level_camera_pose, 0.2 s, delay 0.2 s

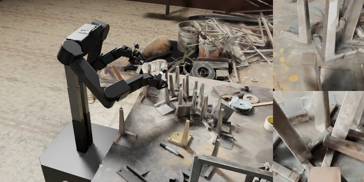R 197 1065 1628, 75 53 40, 46 1 -89, 21. L 43 1025 1889, 86 41 -30, -32 0 -95, 63. Camera 1234, 0 56 83, 100 0 0
R549766657575553540546501411021 L511756722586541470468500405063

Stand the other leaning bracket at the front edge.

R546759657574555540546502411000 L511756722586541470468500405064
